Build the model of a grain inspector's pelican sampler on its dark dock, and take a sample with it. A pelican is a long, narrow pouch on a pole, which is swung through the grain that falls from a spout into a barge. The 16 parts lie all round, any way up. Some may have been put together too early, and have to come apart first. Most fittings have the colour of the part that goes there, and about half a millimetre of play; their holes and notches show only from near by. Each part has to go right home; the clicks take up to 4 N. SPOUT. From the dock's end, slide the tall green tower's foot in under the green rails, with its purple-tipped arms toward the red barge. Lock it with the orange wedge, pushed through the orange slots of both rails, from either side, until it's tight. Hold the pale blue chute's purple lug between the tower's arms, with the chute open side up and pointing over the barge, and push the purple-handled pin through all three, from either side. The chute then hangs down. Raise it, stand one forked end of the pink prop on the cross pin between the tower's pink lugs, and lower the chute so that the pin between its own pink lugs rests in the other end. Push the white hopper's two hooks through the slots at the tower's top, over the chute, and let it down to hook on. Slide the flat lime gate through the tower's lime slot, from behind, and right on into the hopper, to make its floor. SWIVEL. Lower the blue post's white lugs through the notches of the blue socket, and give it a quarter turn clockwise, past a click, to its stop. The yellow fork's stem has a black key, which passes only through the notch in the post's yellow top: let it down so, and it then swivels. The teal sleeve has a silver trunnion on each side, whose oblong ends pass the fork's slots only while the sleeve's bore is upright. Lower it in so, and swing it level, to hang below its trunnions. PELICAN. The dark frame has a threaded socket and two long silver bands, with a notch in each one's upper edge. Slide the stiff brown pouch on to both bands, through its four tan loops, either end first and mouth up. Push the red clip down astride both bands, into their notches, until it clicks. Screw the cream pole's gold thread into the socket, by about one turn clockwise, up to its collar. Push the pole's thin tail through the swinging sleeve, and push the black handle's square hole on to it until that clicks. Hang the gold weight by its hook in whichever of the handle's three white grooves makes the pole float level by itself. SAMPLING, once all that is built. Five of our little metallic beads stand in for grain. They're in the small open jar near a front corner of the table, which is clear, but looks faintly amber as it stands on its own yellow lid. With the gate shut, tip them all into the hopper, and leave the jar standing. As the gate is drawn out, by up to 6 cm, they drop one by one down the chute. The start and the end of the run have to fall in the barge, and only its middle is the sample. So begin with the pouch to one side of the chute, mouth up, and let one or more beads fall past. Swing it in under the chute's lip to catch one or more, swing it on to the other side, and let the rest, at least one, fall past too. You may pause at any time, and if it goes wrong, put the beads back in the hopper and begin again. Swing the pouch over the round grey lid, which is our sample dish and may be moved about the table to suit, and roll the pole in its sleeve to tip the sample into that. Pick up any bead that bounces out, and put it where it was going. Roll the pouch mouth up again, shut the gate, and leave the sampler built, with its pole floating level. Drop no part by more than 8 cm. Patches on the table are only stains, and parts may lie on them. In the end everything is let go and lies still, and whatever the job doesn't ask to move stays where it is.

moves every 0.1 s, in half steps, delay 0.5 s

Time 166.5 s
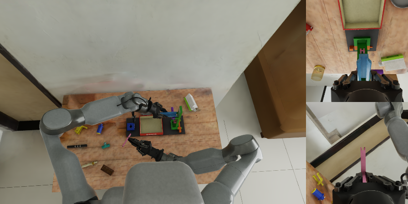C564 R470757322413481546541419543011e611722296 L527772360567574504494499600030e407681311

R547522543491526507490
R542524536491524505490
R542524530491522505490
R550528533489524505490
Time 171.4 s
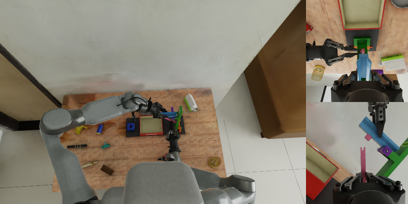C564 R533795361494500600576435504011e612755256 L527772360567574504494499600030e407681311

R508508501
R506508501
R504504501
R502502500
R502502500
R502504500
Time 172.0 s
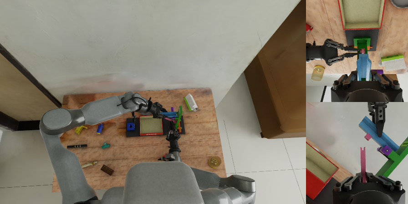C564 R533795361494500600576435504011e612755256 L527772360567574504494499600030e407681311

R502502500
R502502500
hold
hold
hold
R500500500
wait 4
R502500498
R502500500
hold
hold
hold
L498502500500500488490
L498504500499502476490
L494510499500500474490
L496508499502500474490
L498504500500500484490
L498506500500500484490
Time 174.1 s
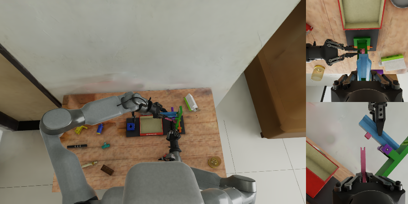C564 R533795361494500600576435505011e612755256 L527772360568573504495499600030e406682311

L500506500501500478490
L498506502498498484490
L498506502500500484490
L500504500501500478490
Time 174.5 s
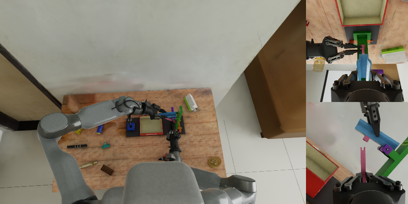C564 R533796361494500600576435505011e612755256 L526773360580560504495499600030e401690309

L498506500500500484490
L498502502501500494490e506498503
Le507488505
hold
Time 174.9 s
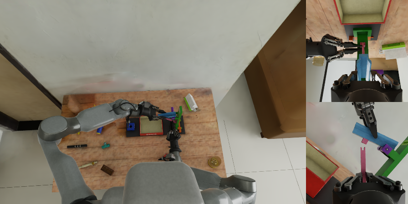C564 R533795361494500600576435505011e612755256 L526774360586550504495500600030e398696307

hold
hold
L502500500499500494490
L502502500500500488490
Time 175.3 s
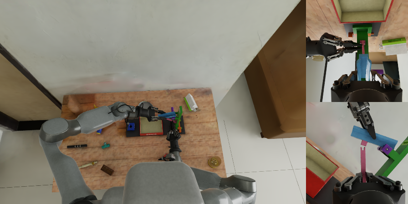C564 R533796361494500600576435505011e612755256 L526775360590542505495500600030e398700307

L500504500500500486490
L500504500500500488490e508508503
L500504500500498488490e509504505
L500504500502500488490
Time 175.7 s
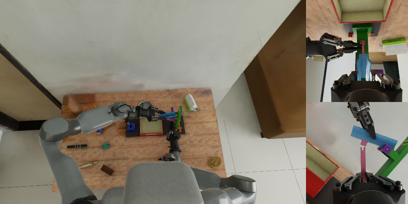C564 R533796361494500600576435505011e612755256 L526775360591542504495500600030e398699307

L500504500500500486490
L502504500500500486490
L502504500500500486490
L502504500500500488490
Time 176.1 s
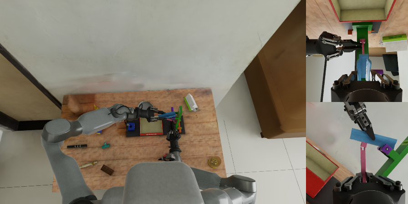C564 R533796361494500600576435505011e612755256 L526775360594534505495500600030e399703307

L502504500502500488490e510520501
L502502500502500486490
L502502500499500492490
hold
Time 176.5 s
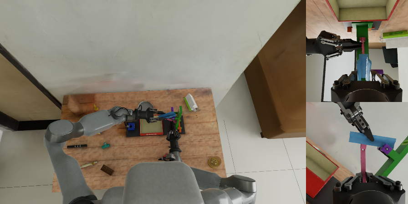C564 R533796361494500600576435505011e612755256 L526776360597525505495500600030e400707307

hold
hold
hold
R500500498502498498514
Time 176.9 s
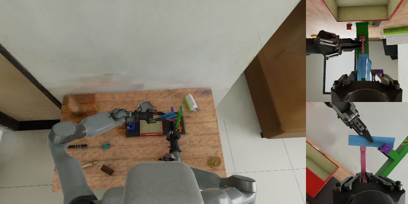C564 R533796361494500600576435505011e612755256 L526777360598517505495500600030e401711307

R501500496502498498508
R500500498500500500505
R492494497
R490492497
R490492497
R492494499
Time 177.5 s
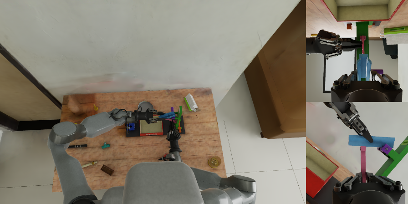C564 R534796361494500600575434505015e613755256 L526777360599516505495500600030e401712307

R496496499
R496496499
hold
hold
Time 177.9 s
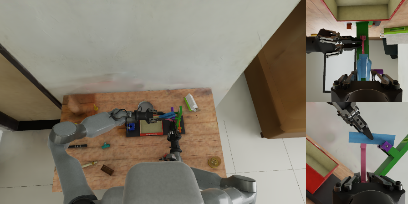C564 R534797361494501600575434505018e613755255 L526777360599516505495500600030e401712307

hold
L500500500500500500514
L498500500500500500508
L498500500502500500506
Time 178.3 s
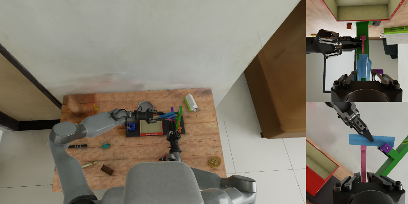C564 R534796361494500600576435505018e613755255 L526777360599516505495500600030e401712307

L496500501
hold
hold
hold
hold
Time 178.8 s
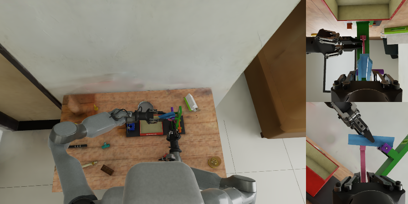C564 R534796361494500600576435505018e613755255 L526777360599516505495500600037e402712307

hold
R501502490490488499500 L498500502
R501502480480474497500 L496500501
R510496473480478497500
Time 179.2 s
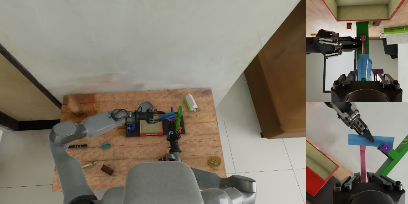C564 R534796361494500600576435505018e614754255 L526777360599516505495500600037e401712307

R516490474488486496500 L498500500
R508490473490488499500 L498498500
R510494471490488499500
R507494475492490499500 L498500500
R509494477494496497500
R509490477 L498500500
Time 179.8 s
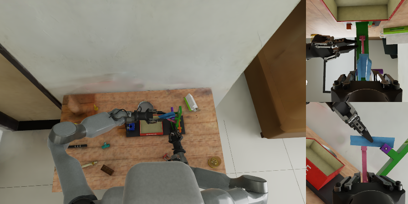C564 R533796357481511598574436521018e622745254 L525777360599516505495500600037e401712307

R509486475
R510486473
R510486473 L498500500
R508486473
